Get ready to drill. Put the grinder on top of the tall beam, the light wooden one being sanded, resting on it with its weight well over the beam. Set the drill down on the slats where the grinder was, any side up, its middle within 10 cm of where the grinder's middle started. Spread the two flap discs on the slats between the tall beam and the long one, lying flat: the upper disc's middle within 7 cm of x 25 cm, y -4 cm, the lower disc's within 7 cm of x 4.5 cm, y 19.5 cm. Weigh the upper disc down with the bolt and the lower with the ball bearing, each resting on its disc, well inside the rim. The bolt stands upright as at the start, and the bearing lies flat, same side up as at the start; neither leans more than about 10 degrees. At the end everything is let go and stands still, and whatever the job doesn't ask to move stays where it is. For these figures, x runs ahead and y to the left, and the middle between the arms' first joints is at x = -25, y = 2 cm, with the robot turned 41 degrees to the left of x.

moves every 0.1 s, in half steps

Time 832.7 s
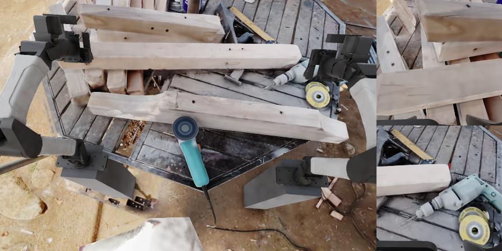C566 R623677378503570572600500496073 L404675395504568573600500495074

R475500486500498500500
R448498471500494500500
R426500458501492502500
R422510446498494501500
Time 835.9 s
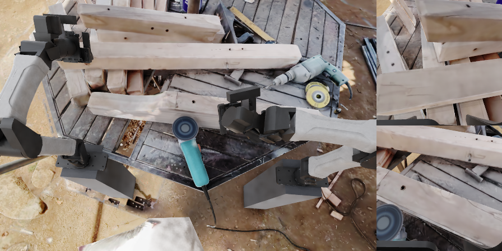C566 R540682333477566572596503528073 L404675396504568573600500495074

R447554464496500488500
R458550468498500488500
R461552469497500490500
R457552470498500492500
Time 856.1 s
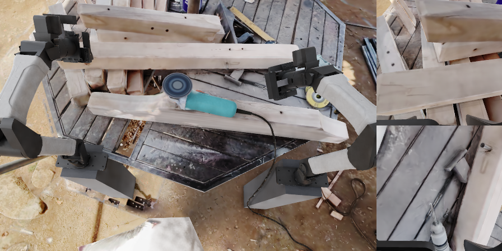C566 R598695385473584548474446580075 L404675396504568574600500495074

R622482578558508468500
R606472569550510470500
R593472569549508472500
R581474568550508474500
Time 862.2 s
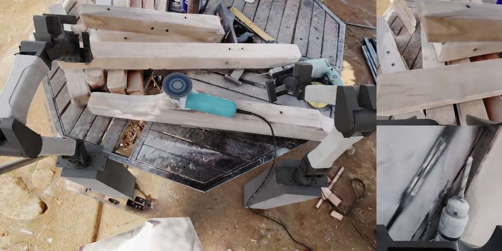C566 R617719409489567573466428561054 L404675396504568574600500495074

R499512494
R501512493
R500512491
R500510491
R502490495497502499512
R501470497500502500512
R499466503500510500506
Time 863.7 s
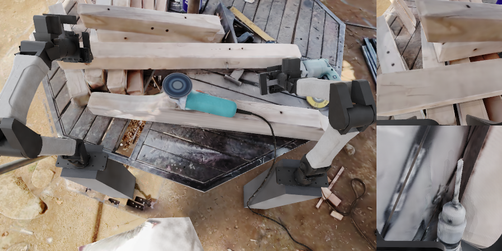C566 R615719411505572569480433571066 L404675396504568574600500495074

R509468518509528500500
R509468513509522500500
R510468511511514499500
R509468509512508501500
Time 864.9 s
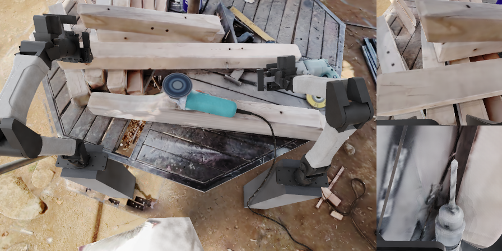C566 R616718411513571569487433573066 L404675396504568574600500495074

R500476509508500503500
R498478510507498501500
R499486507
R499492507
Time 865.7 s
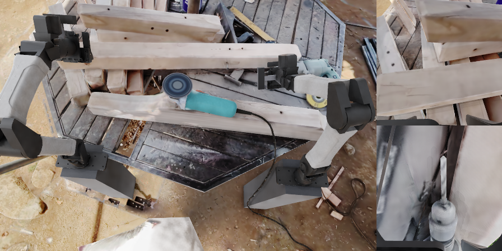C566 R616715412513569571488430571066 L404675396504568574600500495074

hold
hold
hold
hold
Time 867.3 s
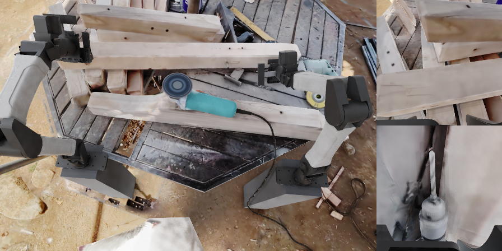C566 R617714417514567573488428568053 L404675396504568574600500495074

R504548507493500499500
R504548507493500499500
R502548508493500499500
R504548507493502499500
R504548507493502499500
R504548507493500499500
R502548508493500499500
R502548508491500500500
R504548507493500499500
R504548507493502499500
R504548507493502499500
R500500500500500500500
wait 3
R500502500500500500515
R500502500500500500515
R500504500500500500509
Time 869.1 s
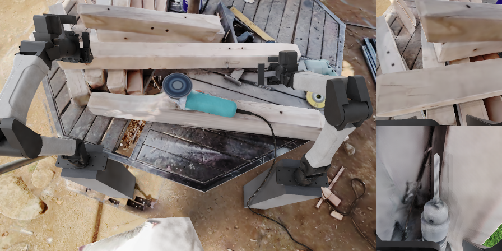C566 R617714417514566573488428568069 L404675396504568574600500495074

hold
R500504500
R501504497
R501504497
R501512493496504500500
R500516491496506500500
R499520489494506501500
R499524489494508501500
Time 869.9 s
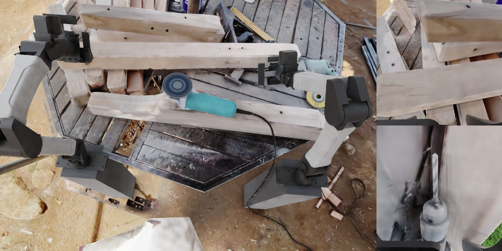C566 R617714417514566574489427568069 L404675396504568574600500495074

R497530490491510500500
R498536492491512500500
R498538492490512498500
R498540492488510499500
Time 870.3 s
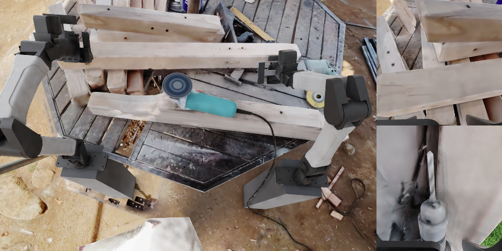C566 R617714418516566574491427567069 L404675396504568574600500495074

R497538490487508498500
R496536488488506499500
R496536488487504498500
R496536488487504498500
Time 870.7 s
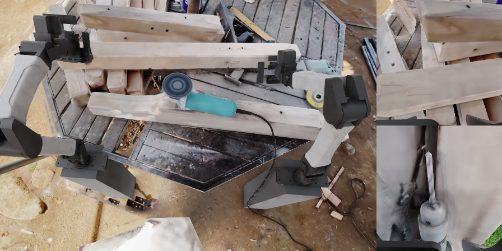C566 R617714418517566573493427568069 L404675396504568574600500495074

R496536488487502498500
R498532488488502499500
R498526488491500500500
R498512492
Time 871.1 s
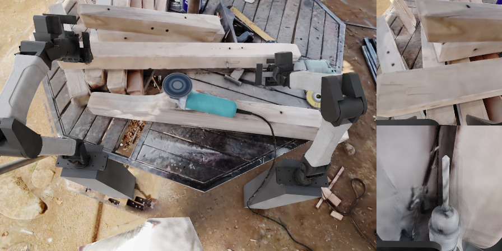C566 R617719417519569570493430571069 L404675396504568574600500495074

R498500496
R496498497
R496498497
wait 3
R500502504500498500485
R502504508500500500485
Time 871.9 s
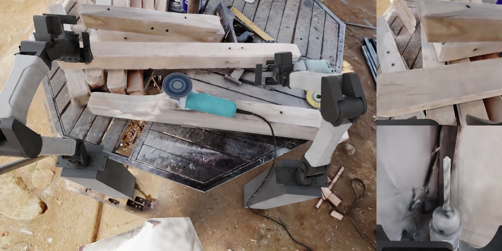C566 R617719417519569570493430571053 L404675396504568574600500495074

R502504512
R506510515500502500505
R507512521
R507512521
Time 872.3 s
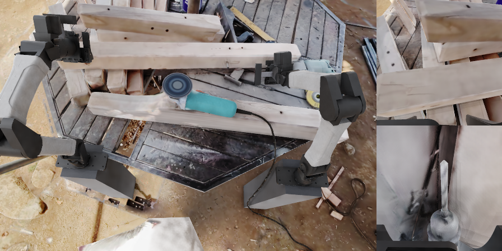C566 R617720418518569570493430571055 L404675396504568574600500495074

R505506518
R506502515
R506500515
R505500513
R505500513
R507502512
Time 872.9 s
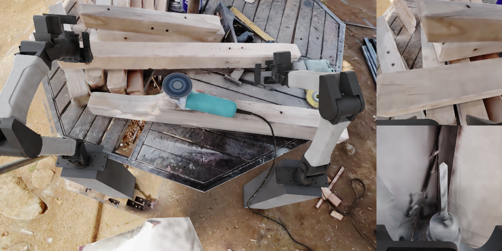C566 R617720418518570569493431572054 L404675396504568574600500495074

R505502513
R504502512
R506502511
R506502511
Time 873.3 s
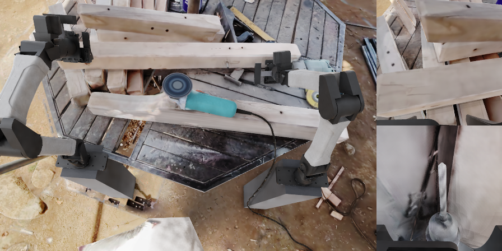C566 R617720419519570569493431572054 L404675396504568574600500495074

R506500511
R506502511
R506502511
R506500511
R506502511
R506500511
R506500511
R507502512502500499491
R509504513502500499491
R510504511
R509504504
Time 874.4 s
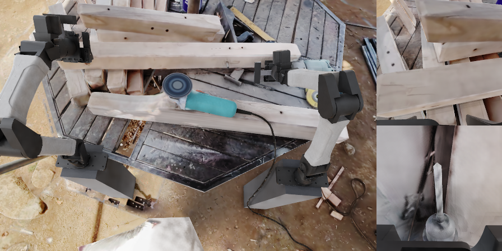C566 R616720420519570569493431572043 L404675396504568574600500495074

R509504504
R509504504
R509504504
R509504504
R507502505
R507504505
R509504504
R507502505
R509504504
R509504504
R509502504
R509502504502500499460
R507504505502500499460
R507502505503500501460
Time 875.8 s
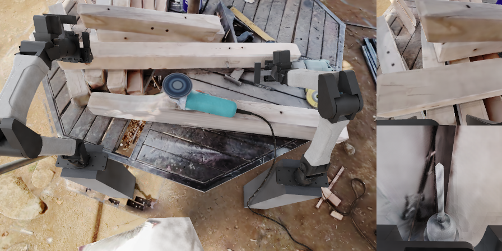C566 R617720420519570569493431572040 L404675396504568574600500495074

R507502505503500501460
R507502505502500499460
R511486503500498509490
R513468502499498519490
R515448499495496530490
R518428495493494538490
R521408493494496544490
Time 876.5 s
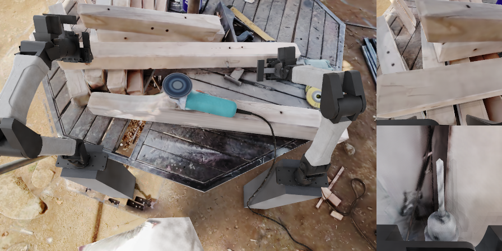C566 R617719420508575565496435576040 L404675396504568574600500495074

R527390491496502549490
R531378490499506550490
R533376490501510549490
R535378489501510545490
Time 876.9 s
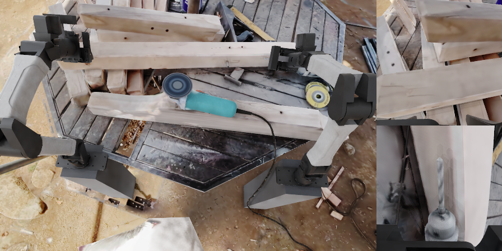C566 R619709422488577562511439578040 L404675396504568574600500495074

R536380486502508542490
R536382486502506542490
R536384486503506541490
R536384488505506540490
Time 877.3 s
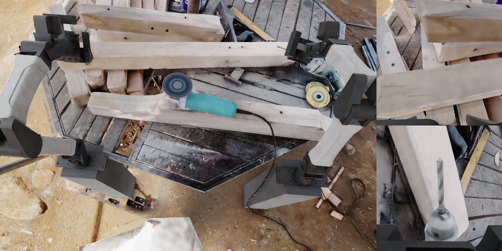C566 R625699423471574561526445580039 L404675396504568574600500495074

R536388490505506540490
R531396495505504540490
R533396498506506542490
R535396498507506544490
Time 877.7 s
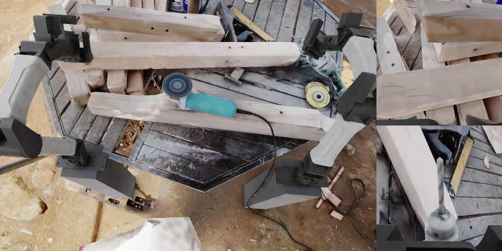C566 R632690424458568560536452580039 L404675396504568574600500495074

R538394496508506545490
R537396494509506547490
R537398492509504547490
R534402491509502547490
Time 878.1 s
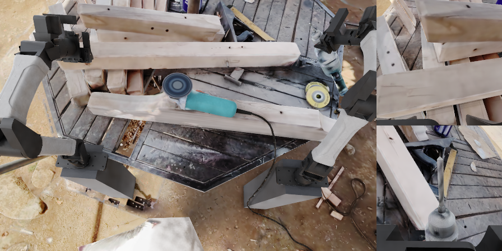C566 R640683426449559562547459578039 L404675396504568574600500495074

R531404490509500547490
R530406489510500549490
R529406487512500548490
R531404486514500552490
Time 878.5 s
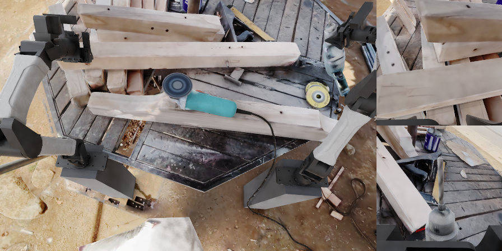C566 R650677428439544566558469575039 L404675396504568574600500495074

R532400483514498553490
R535384481517500554490
R539370480520502555490
R533340473522504547490
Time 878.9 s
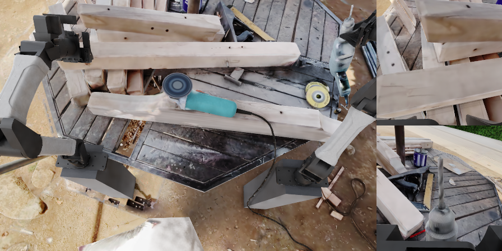C566 R663672428438528573570480568039 L404675396504568574600500495074

R505352475520496534490
R490320472523494526490
R460328476527486517490
R444332480530480509490
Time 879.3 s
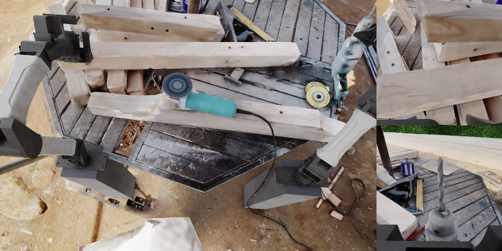C566 R674670426443523579580495559039 L404675396504568574600500495074

R433332481536476499490
R430334483541474492490
R433334483542474489490
R433334483544474488490
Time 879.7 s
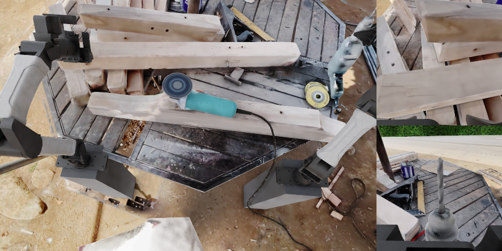C566 R674670426443522579581499558039 L404675396504568574600500495074

R434336482543474487490
R436338482544474486490
R443344478544476484490
R455352474541480483490
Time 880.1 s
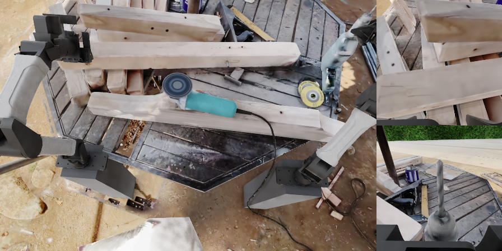C566 R669667428439518577578500563039 L404675396504568574600500495074

R468360469538484482490
R487330450536496483490
R493340452533500485490
R497358456528502485490
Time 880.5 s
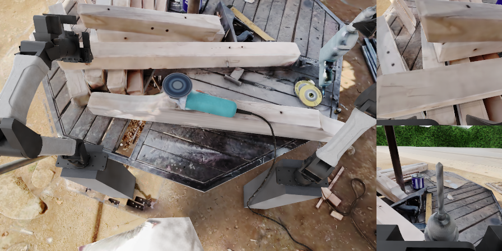C566 R666657427435512575575496566039 L404675396504568574600500495074

R507342444527508486490
R508338430523514488490
R508338417519518490490
R509372432516518487490
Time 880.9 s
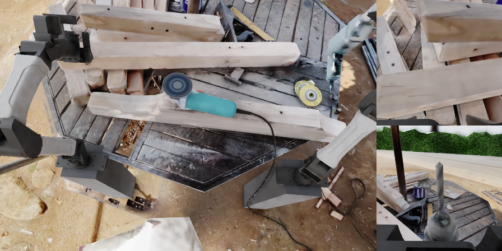C566 R665638419436507576576492565039 L404675396504568574600500495074

R504388439516518487490
R504410451511518487490
R511448474506520490490
R522476491504520491490
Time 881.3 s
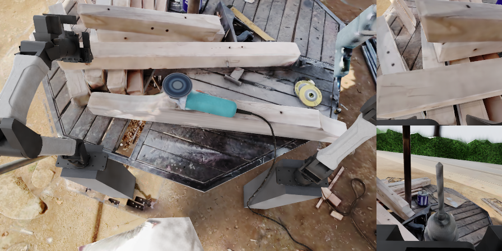C566 R660624410434504575574487566039 L404675396504568574600500495074

R534498505503524492490
R542506512503526492490
R545508513502528490490
R546508514503528489490
